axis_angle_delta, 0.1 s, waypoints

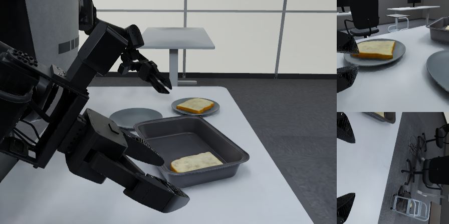R 368 -437 219, 74 32 -59, 38 -92 -3, 92. L 324 526 60, 71 -50 -50, -41 29 -87, 21. Camera 367 -825 478, -3 93 -36, 100 3 0

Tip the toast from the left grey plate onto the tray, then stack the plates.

left position: 0.2 -0.1 -0.5; rotation: -0.80 -0.32 0.51 0.1; gripper: 2.0
